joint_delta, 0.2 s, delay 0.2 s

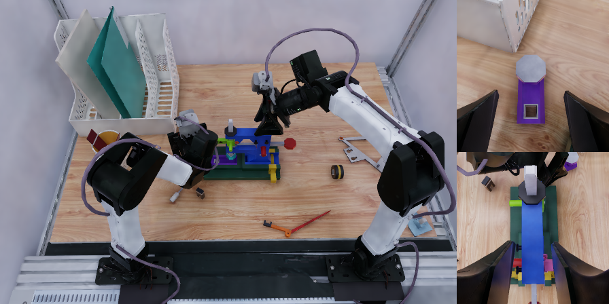R joints 25 100 89 -44 -50 -47, 328 -28 213, 0 85 -53, 100 -1 -1, 38. L joints -34 104 39 34 -50 -25, 393 184 47, 88 33 -34, 35 -94 0, 66. Camera -200 51 920, 53 0 -85, -1 -100 -1

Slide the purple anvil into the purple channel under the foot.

R500500500500500500501 L534535530534530531499
